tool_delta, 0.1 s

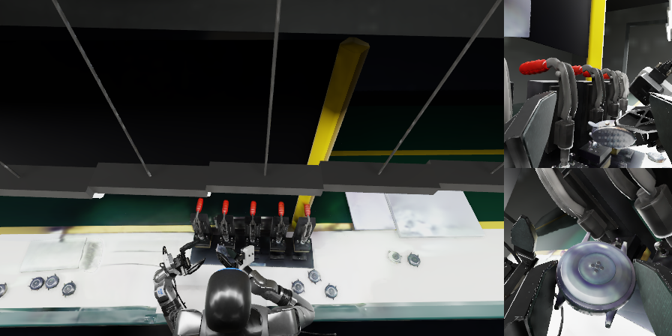R -99 1016 325, -73 6 68, 54 66 52, 50. L -180 969 312, 79 -44 41, 44 -6 -90, 66. Camera 1213, 0 82 57, 100 -1 0

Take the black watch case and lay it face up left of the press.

R531462508514507535489 L482508498492507497501
